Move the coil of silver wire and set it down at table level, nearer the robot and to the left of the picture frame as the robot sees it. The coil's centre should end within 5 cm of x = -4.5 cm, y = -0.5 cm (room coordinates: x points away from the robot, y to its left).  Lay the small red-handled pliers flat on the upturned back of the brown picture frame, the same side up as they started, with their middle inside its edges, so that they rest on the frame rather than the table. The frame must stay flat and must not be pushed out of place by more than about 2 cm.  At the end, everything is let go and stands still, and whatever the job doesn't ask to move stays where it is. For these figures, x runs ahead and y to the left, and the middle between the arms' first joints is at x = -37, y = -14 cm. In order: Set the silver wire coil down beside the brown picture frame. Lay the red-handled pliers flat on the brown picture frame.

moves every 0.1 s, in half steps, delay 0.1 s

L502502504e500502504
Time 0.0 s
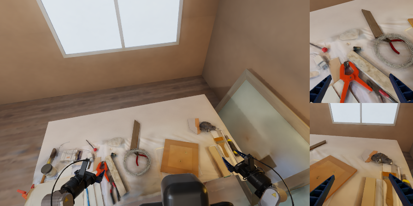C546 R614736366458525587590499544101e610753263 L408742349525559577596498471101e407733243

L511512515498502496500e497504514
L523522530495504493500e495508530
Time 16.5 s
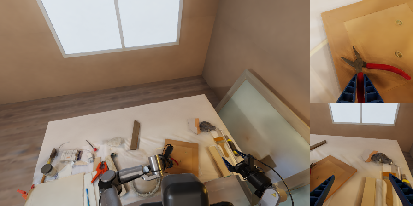C546 R614736366458525587590499544101e610753263 L521782379530579553587500450012e438730323

L500522498
L500514498
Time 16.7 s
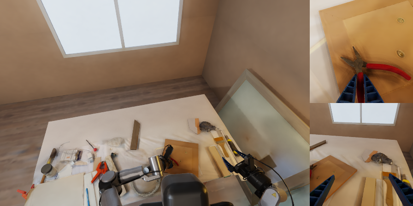C546 R614736366458525587590499544101e610753263 L521784379530579553587500450012e438731322

L500510500e503518490
L500508498500500500514e503516490
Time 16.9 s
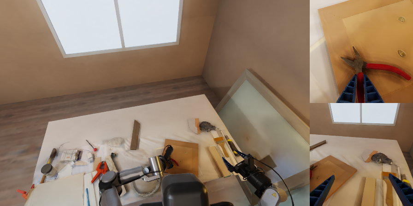C546 R614736366458525587590499544101e610753263 L521785379530579553587500450012e438732322

L500504498500500500514
L500502498500500500510
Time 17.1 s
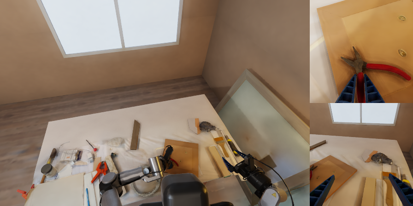C546 R614736366458525587590499544101e610753263 L521785379530579554587501450023e439733321

hold
hold
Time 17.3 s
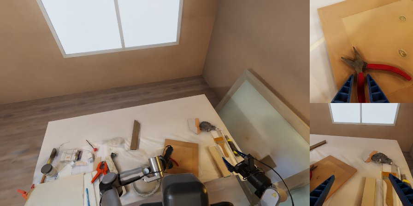C546 R614736366458525587590499544101e610753263 L521785379530579554587501450024e439733321

hold
L500486498498500500527
L500470498498500500527
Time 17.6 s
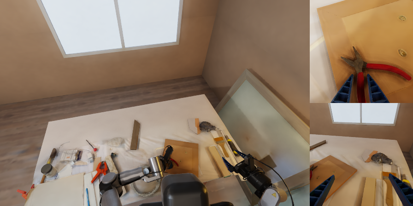C546 R614736366458525587590499544101e610753263 L521785378530579553587500450035e439733321

L500434504502500500515
L500412504
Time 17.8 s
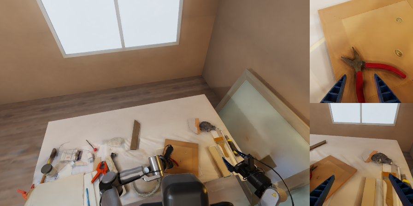C546 R614736366458525587590499544101e610753263 L521780378530580552587500450050e439730323

L501404506
L502408504
